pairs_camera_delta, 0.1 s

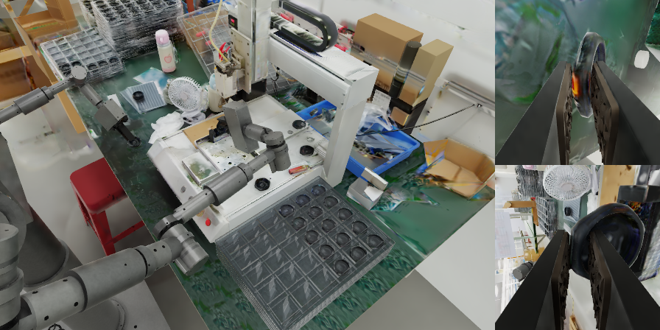R -84 -148 1136, -52 -26 81, 27 85 45, 11. L -489 -112 1400, 60 75 26, 60 -21 -77, 10. Camera 1007, 0 -68 -74

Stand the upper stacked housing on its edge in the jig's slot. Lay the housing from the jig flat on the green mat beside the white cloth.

R: position x=-1 y=+0 z=+1 rotation rx=-0.1 ry=+0.0 rz=+0.0 grip=-4 | L: position x=+0 y=+1 z=+1 rotation rx=+0.1 ry=+0.1 rz=+0.0 grip=-5
